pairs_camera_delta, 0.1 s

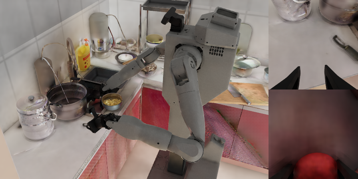R -243 146 2251, -8 73 68, 10 -68 73, 59. L -256 206 1578, -65 21 73, 60 -45 67, 37. Camera 1434, 0 -83 -56

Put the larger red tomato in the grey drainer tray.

R: position x=+0 y=-2 z=+0 grip=-3 | L: position x=+0 y=+0 z=+0 rotation rx=+0.0 ry=+0.0 rz=+0.0 grip=+1
